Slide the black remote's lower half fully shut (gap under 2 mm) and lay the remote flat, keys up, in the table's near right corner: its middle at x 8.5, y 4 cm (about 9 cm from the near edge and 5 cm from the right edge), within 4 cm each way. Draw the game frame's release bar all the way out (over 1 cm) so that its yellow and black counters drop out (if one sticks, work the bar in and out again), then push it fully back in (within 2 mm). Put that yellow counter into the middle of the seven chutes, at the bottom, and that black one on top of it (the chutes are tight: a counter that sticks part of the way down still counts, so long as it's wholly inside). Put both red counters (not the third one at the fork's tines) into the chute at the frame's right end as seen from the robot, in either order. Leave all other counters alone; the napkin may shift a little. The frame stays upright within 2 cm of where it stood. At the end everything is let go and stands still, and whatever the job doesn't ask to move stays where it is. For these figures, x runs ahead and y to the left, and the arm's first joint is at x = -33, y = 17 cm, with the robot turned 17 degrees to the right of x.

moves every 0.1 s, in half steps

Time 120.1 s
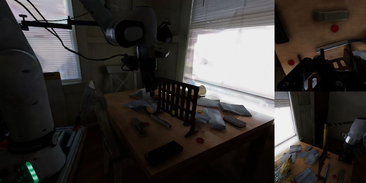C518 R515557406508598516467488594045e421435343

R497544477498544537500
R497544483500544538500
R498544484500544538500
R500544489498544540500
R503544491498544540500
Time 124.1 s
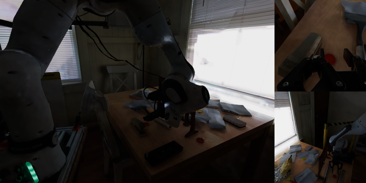C518 R513594422444558559571497571045e476463368

R497496497
R497496497
R497496497
R499496499
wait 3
R499504499
R499510499499500501500
R500516500497498503500
R500522500
R503528500496496504500
R504532501497496506500
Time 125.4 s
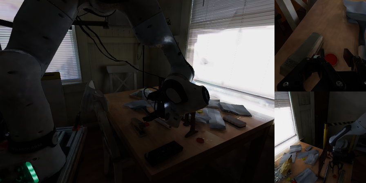C518 R513595421442558558570498572045e476463368

R506528503497498506500
R506524506
R506518503
R506514503
R506512503
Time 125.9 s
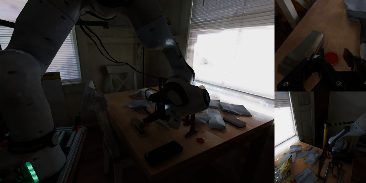C518 R513597421441557557569500572045e478466369

R504510504
R503508503
R501506501
hold
hold
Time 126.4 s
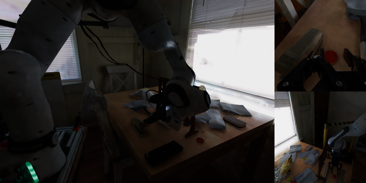C518 R513599422441557557569501572045e479467369

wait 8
R494506503
R493514504499498501500
R492520506
R492524506499496501500
R494526506
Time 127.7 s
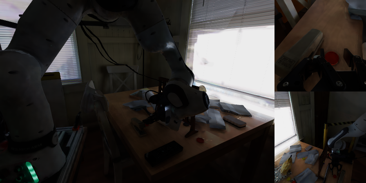C518 R512600422439557556568502573045e479468370

R499526504
R502528504499498501500
R504528504
R506522503
R506518503
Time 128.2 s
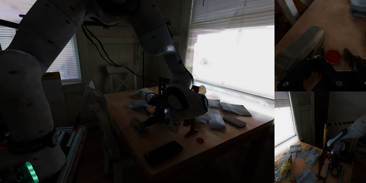C518 R511603423438556555568503573045e481470371

R504512504
R504510504
R503508503
R503508503
R503508503
R501506501
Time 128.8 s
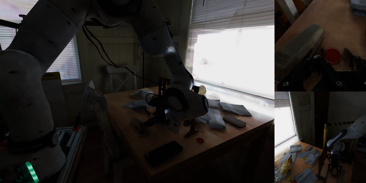C518 R512604423438557555568503574045e481471371

R501504501
hold
hold
hold
R501502499500500500474
R501502499500500500474
